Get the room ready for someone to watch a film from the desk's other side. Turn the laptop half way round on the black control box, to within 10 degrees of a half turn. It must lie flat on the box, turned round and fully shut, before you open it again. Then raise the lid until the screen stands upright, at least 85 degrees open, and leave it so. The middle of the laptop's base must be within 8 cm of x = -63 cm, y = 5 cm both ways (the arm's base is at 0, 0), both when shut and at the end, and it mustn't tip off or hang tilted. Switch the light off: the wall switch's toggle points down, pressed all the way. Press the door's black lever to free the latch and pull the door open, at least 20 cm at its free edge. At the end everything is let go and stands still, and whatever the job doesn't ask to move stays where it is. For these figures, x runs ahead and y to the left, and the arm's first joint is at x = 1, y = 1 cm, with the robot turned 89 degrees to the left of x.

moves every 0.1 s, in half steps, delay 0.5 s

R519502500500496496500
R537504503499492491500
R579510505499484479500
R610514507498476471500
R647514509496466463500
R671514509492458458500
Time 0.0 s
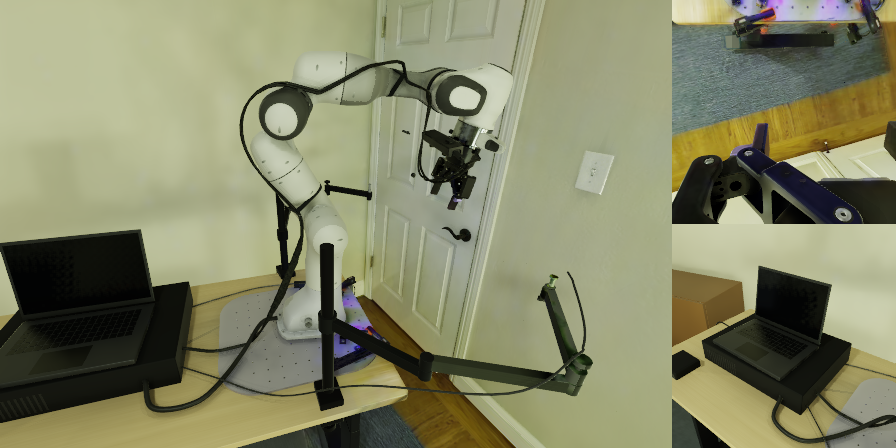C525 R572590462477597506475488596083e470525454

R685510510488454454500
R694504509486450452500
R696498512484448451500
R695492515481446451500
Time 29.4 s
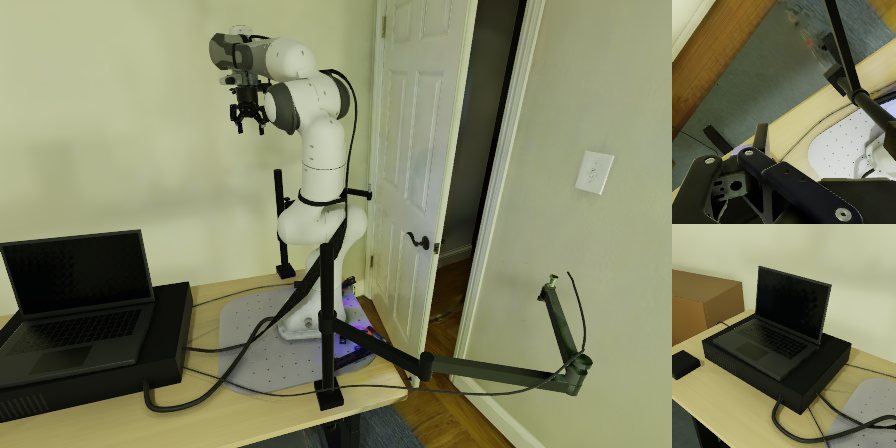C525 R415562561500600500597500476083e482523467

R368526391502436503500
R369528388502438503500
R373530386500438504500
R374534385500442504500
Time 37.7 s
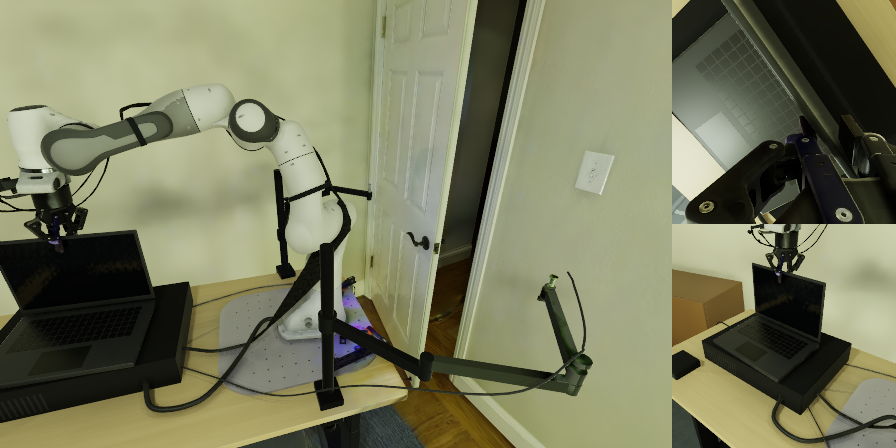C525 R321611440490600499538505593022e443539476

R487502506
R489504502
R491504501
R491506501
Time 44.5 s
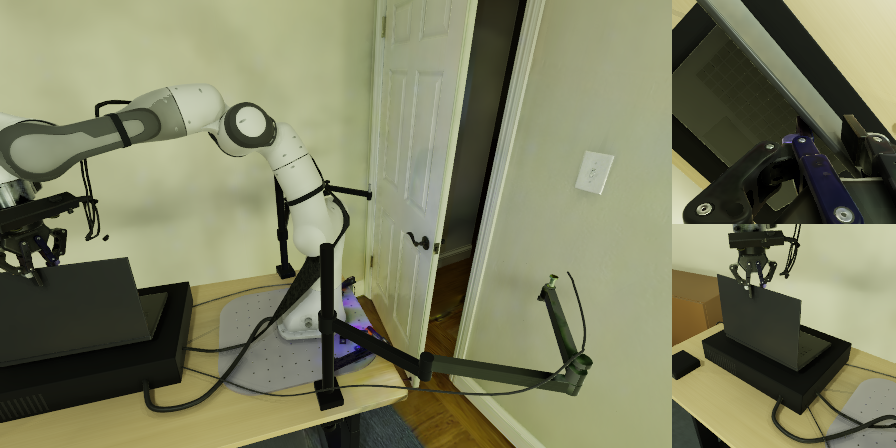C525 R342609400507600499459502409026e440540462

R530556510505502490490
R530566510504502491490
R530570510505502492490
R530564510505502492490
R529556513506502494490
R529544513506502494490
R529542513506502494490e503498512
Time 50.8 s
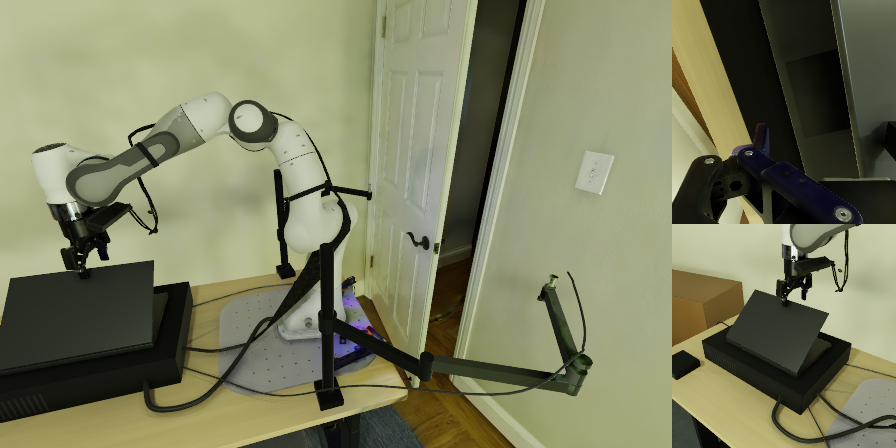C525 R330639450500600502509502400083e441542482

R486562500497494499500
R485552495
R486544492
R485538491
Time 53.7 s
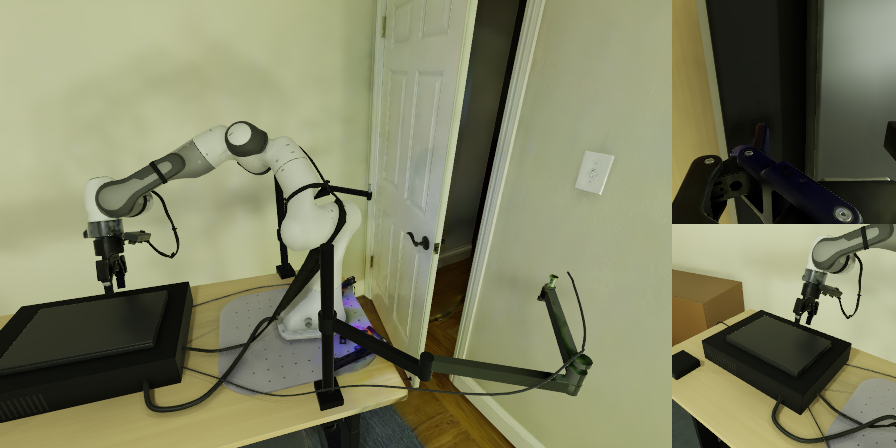C525 R332661455513590458523455414083e434561504

R487486487482500497500
R488480491485500498500
R487476494487500499500
R488476496487500499500
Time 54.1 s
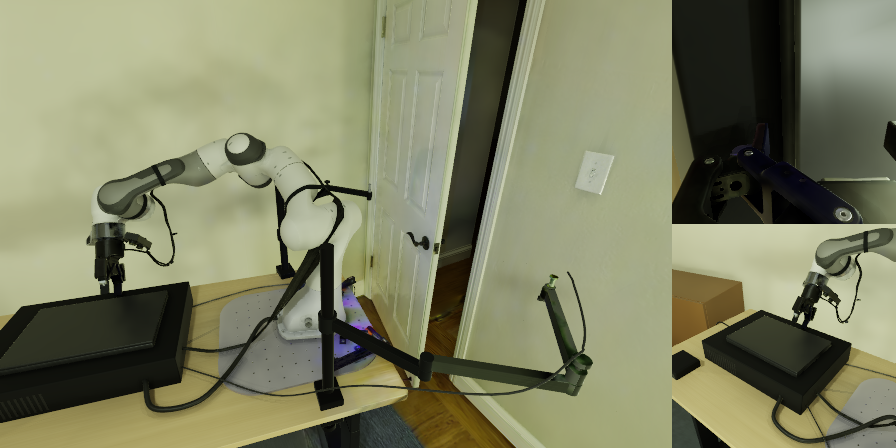C525 R331661450518577439520436426083e432572509

R489478497489500497500
R492484498489500497500
R493492500492500498500
R494498499
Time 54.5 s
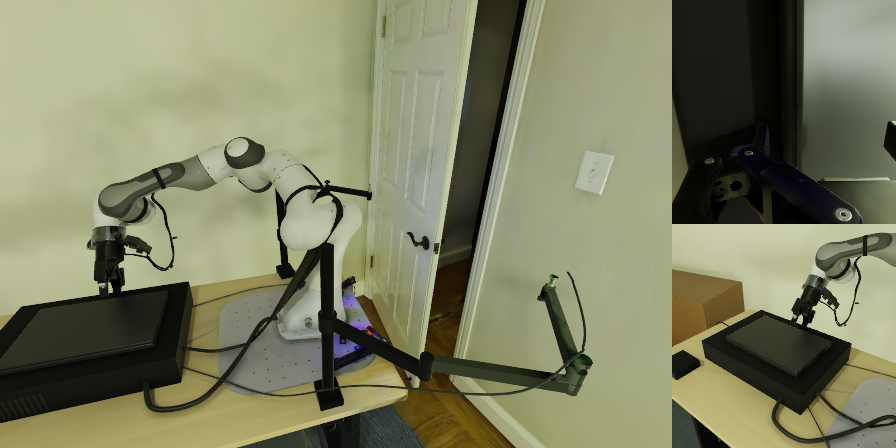C525 R331662449519574436520433428083e431575510

hold
hold
hold
hold
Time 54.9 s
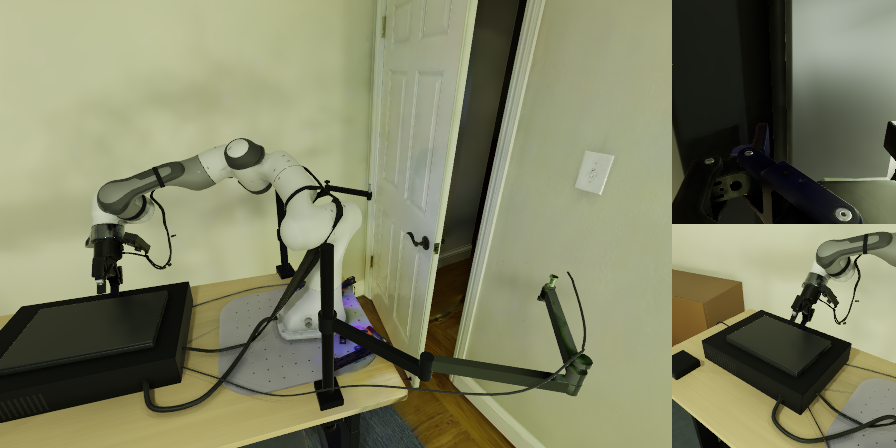C525 R330659448520571433519430431083e430577511

hold
hold
R504500502
R504500502
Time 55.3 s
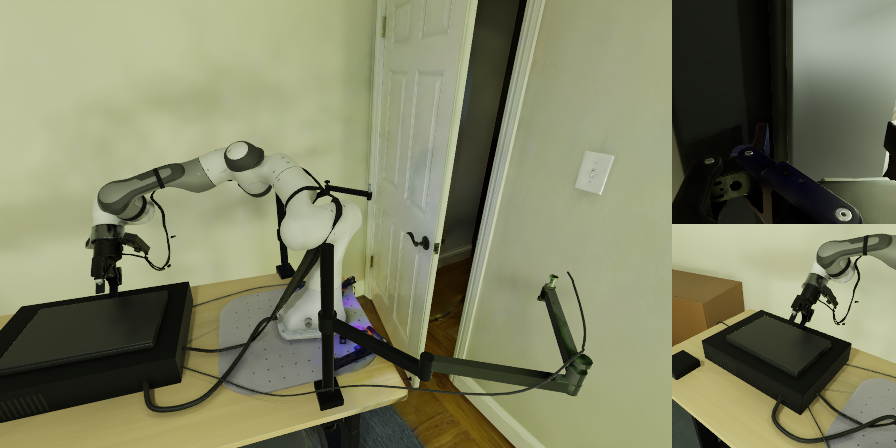C525 R329660448520570431519428433083e430579511

R504500502
R504500502
R504500502
R504500502
R504502502
R504502502
R503504501
R503504501
R503504501
R504508495
R504510488
R505508478
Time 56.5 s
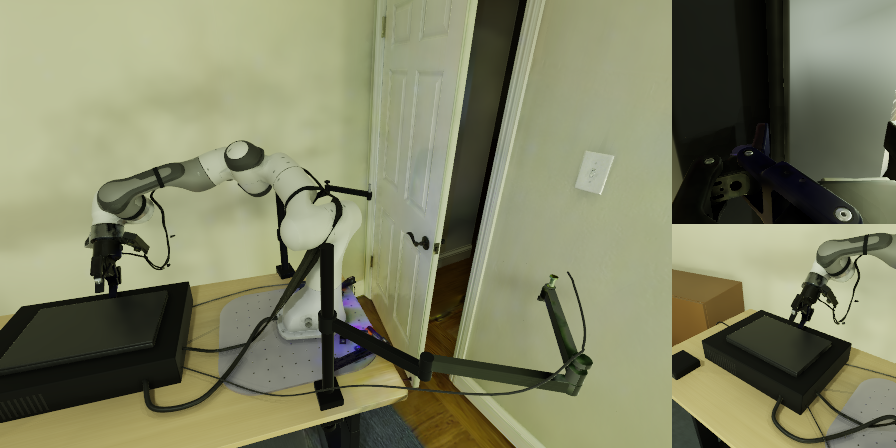C525 R329659448520570432519429433083e430578511

R505506471
R502500468
R499494468
R497486469
R498476466
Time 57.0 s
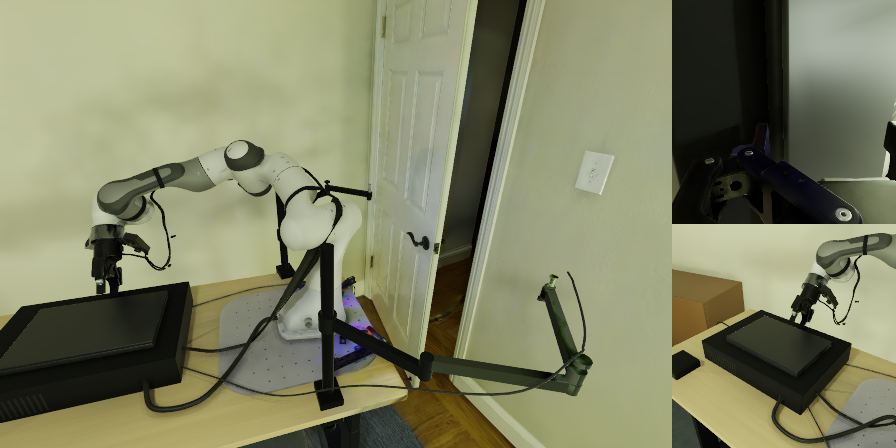C525 R330660447521570432520429433083e430578511

R499466465
R500458462
R500448462
R500442462496504500500
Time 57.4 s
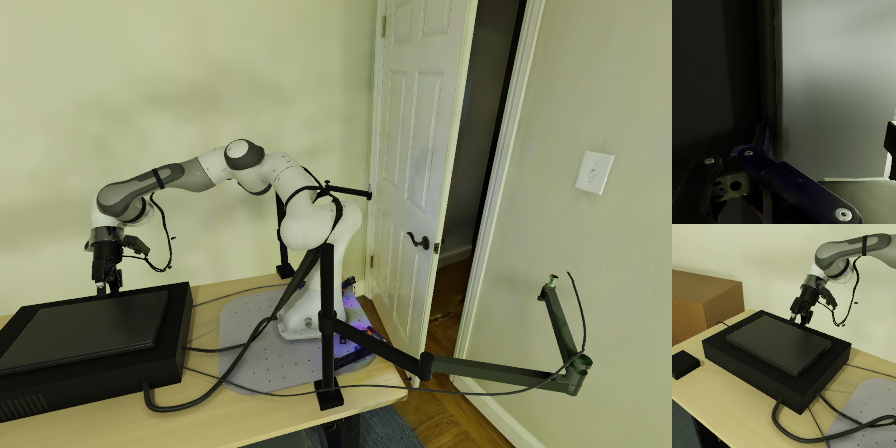C525 R331661445521571433520430432083e430576510

R500440462493504500500
R500438462493504500500
R500448462490504499500
R500456462488504500500
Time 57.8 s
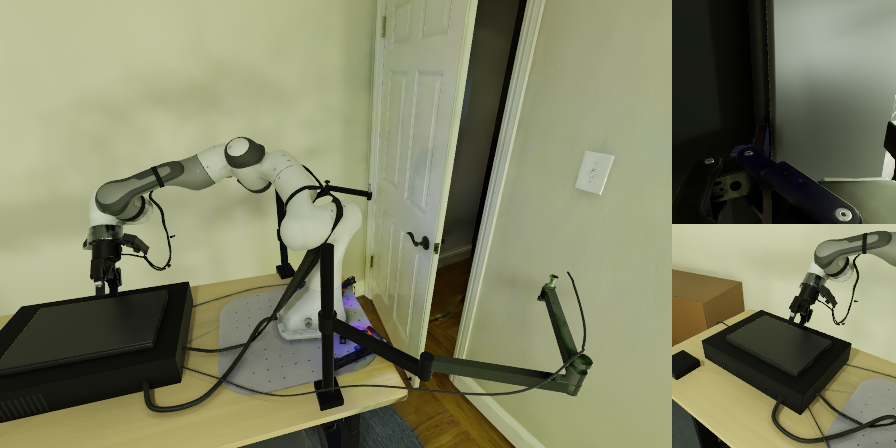C525 R332659445521572434520431430083e431575510

R501462464488502500500
R501466464487502499500
R501468464487502499500
R501468464487502499500
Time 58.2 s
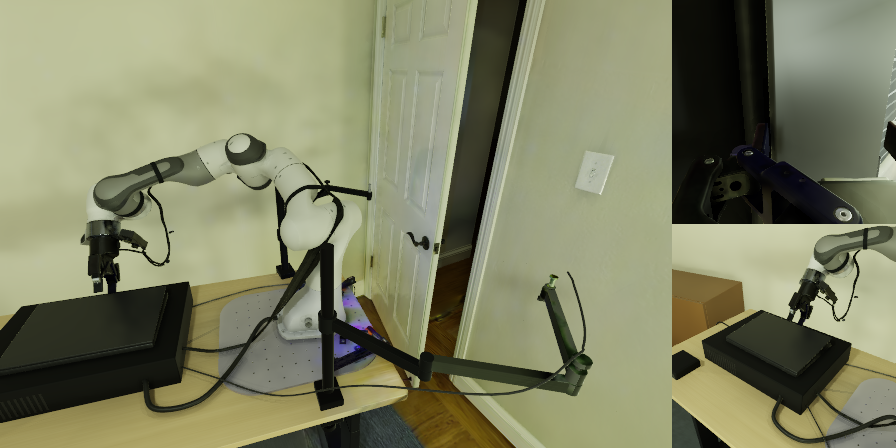C525 R332655444520574436520433429083e432572509

R501468464487502499500
R501468464487502499500
R502456461487502499500
R502446458487502499500
R504422450487502499500
R508402441487502499500
R512378424489502497500
R517364409490502499500
R525358388496502500500
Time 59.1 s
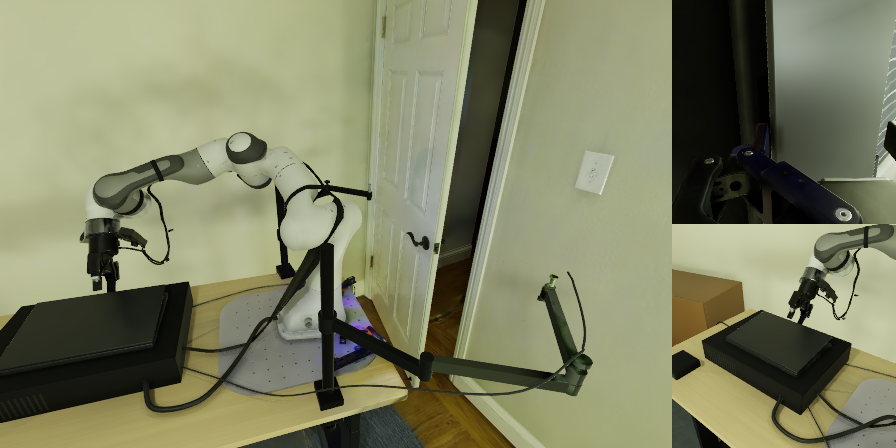C525 R332653444520574436520433429083e432570509

R531358372499502503500
R539372358509500504500
R541388354517502504500
R542410351523502507500
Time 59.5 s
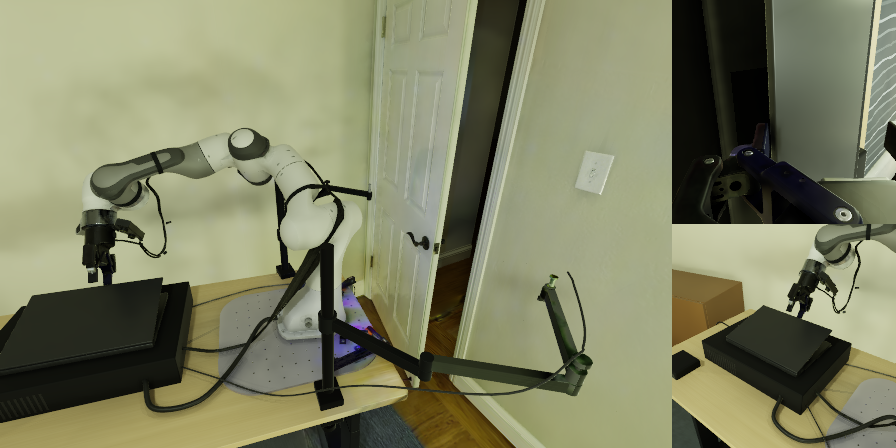C525 R332642441519574436520433428083e434566507

R541426350526504507500e525416404
R538444354527504509500e522426404
R535456360526504512500
R530472375524506511500
